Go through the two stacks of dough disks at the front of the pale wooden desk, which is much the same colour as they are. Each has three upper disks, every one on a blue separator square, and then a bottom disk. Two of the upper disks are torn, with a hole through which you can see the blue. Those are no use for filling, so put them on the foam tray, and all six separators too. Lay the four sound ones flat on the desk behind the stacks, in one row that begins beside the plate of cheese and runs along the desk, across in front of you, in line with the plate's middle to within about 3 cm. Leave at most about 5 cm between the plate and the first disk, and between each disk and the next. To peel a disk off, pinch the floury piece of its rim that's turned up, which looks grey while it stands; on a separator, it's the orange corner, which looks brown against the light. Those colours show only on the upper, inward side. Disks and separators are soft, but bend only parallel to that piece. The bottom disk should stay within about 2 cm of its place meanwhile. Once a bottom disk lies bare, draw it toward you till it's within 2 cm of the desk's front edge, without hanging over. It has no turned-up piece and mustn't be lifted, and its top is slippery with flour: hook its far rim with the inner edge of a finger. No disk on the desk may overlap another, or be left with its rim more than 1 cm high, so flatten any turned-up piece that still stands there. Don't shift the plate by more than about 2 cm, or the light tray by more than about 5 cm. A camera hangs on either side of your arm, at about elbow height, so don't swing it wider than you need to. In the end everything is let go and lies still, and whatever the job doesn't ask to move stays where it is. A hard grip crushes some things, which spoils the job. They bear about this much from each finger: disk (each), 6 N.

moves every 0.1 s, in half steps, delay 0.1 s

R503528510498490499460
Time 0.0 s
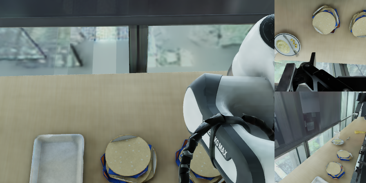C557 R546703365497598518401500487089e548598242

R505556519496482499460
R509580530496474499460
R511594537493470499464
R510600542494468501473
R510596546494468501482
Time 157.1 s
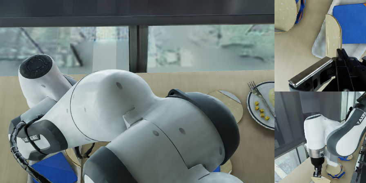C557 R446772383500600500412500453003e507635311

R487514494
R488512496
R493508499
R497504500
hold
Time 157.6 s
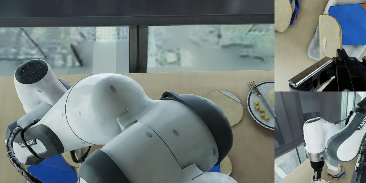C557 R444775382500600500412500453003e506637311

hold
hold
hold
R494504498
R489510494
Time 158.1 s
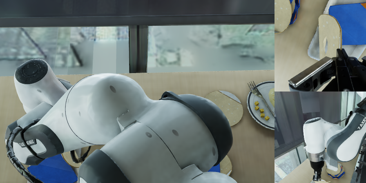C557 R444775382500600500412500453003e505637311

R485512493
R483514492
R485516493
R487514494
R488514496
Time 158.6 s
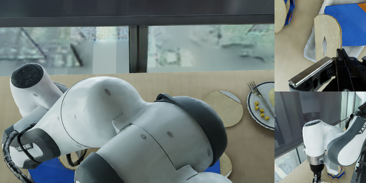C557 R441777380500600500412500453003e504638311

R494508498
R497504500
hold
hold
hold
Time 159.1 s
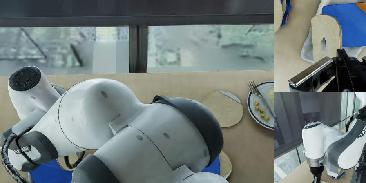C557 R440778380500600500412500453003e503640311

R494506498
R489510494
R486514492
R483516492
R485516493
R487516494
R488512496
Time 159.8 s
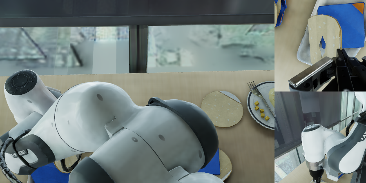C557 R438780378500600500412500453003e502641311

R491508498
R496504499
hold
hold
hold
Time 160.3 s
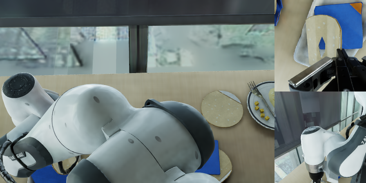C557 R436782378500600500412500453003e501643311

hold
R494506498
R490510497
R487514494
R485516493
R485516493
R485516493
R488512496
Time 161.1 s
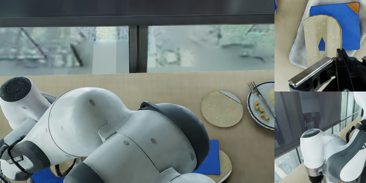C557 R434784376500600500412500453003e499644311

R491508498
R496504502
hold
hold
hold
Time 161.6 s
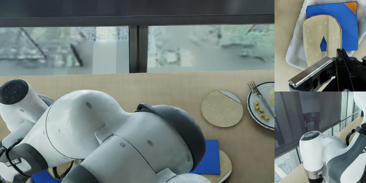C557 R433785376500600500412500453003e498646311

hold
hold
hold
hold
hold
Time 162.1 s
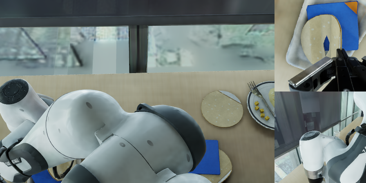C557 R433785376500600500412500453003e498646311

hold
hold
hold
hold
hold
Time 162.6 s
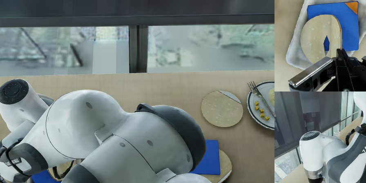C557 R433785376500600500412500453003e498646311

hold
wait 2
R501500498498500499537
R501500498498500499537
R501500498498500499534
R501500498498500499525
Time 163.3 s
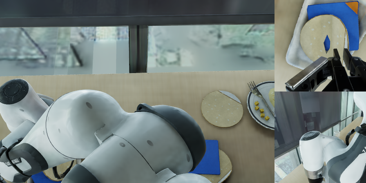C557 R433785376500600500412500453019e498646311

R501500498498500499517
R501500498498500499508
hold
hold
hold
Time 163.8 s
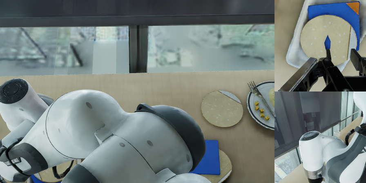C557 R433785376501600500412501453040e498646312

hold
hold
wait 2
R500460497
R501420496500502500500
R531420499500512500500
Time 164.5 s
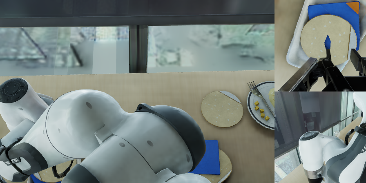C557 R433784377501600500412501453040e499645311

R564430500499524502500
R594454498499532502500
R587474490497526500500
R590486490499526502500
R589488491499530504500
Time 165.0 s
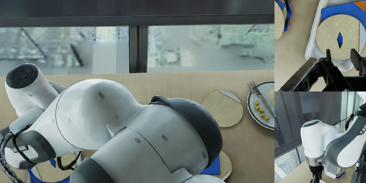C557 R442776380502600500406502465040e503638310

R596490495501534506500
R579488494502528504500
R583486495503528505500
R583484495503530505500
R593486495503534505500
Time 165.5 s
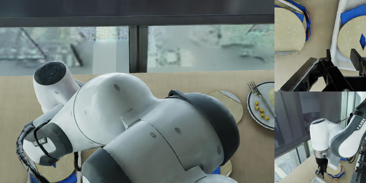C557 R457778382502600499402502481040e507634311

R579484494502528504500
R582484494502530504500
R585484496503532505500
R594486498503536505500
R576486494503528505500
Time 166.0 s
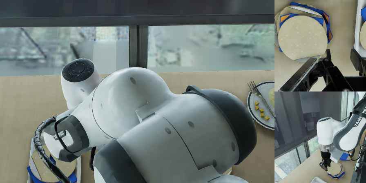C557 R471778384503600499400503499040e512631311

R579486494503528505500
R582486496503530505500
R592486497503534505500
R575486496503528505500
R579486497503530505500
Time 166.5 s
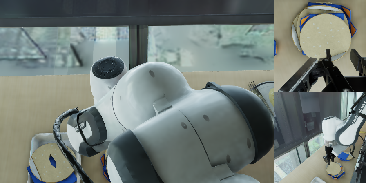C557 R486779386502600498402502517040e516630312

R582486496505532504500
R591486498505536504500
R575486496503528502500
R578486495503528502500
R581486498505532504500
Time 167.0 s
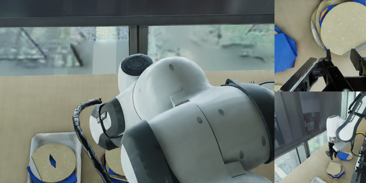C557 R501780388502600498406503534040e521628314

R591488498505536504500
R574486497505528504500
R577488497505530504500
R579486497505532504500
R585488499505534504500
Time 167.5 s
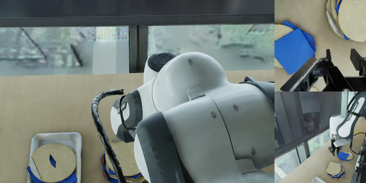C557 R516780390502600498414503550040e525628315

R572488496505528504500
R567488497505526504500
R555488495505524504500
R549488496506522502500
R543490494504518501500
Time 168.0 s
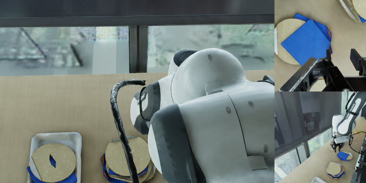C557 R528780392501600498423502563040e530628317

R536490493504516501500
R532492492504514501500
R527492491503512502500
R527492491503512502500
R527494491503512502500
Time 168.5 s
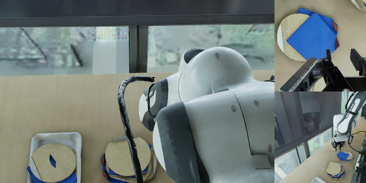C557 R534780393501600498427502569040e531628317

R526494493503512502500
R520494491503510502500
R515494491503508502500
R510494490503506502500
R507494491504504501500
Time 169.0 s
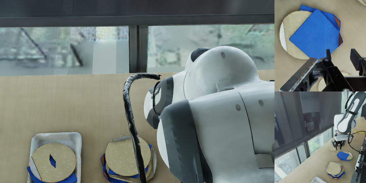C557 R537780393501600498430502571040e533628317

R506494489
R506494489
R506494489
R505492491
R502490494
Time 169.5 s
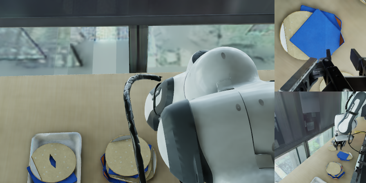C557 R537781393501600499431501572040e533628317

R500490497
R500492500
hold
hold
hold
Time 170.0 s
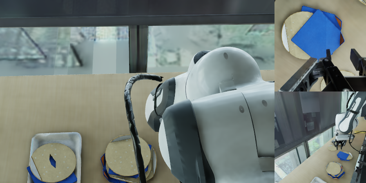C557 R538779392500600500431500573040e533627316

R500504500
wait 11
R495530506
R490552513
R488552516
R484558520
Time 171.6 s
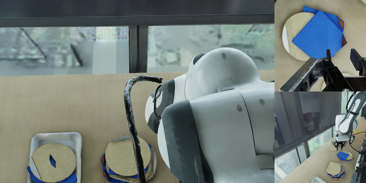C557 R538782391501600499431501572040e533628317

R483558525
R483552525
R487548523
R489542520
R491534518
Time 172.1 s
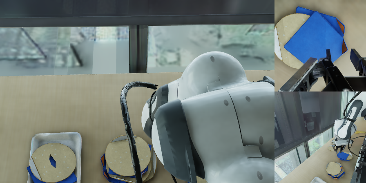C557 R536791392502600499431502572040e531635322

R492526517
R490522515
R490520515
R492520514
R492522514
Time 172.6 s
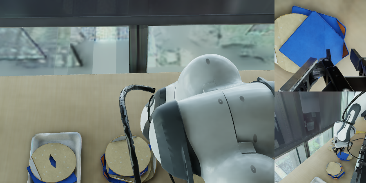C557 R536796393502600499431502572040e530639324

R493518512
R494514513
R493508515
R492504514
R492502514
